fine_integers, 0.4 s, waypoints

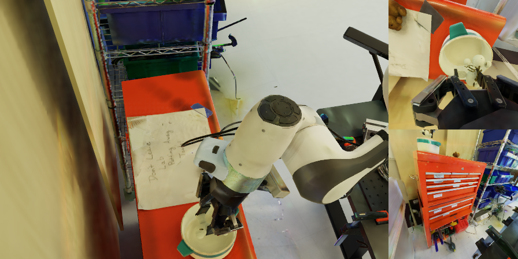R 808 246 418, 34 10 -93, -29 96 -1, 41. Camera 877 632 1296, -7 -58 -81, -99 11 0
80789,24588,41799,-4116,27501,664,4139

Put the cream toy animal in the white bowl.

80568,24583,41248,-4154,27547,657,94
